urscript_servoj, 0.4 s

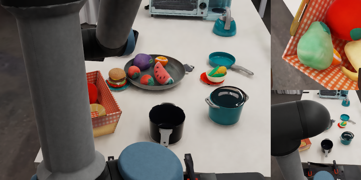R joints -154 -79 126 -163 -90 57, 434 358 187, 40 19 -90, -44 -82 -37, 85. Camera -405 -55 737, 80 17 -57, 20 -98 0
servoj([-2.6919, -1.3710, 2.2014, -2.8534, -1.5747, 0.9944])
rq_move(0)

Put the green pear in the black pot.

servoj([-2.6691, -1.2601, 2.1794, -2.9444, -1.6224, 1.0074])
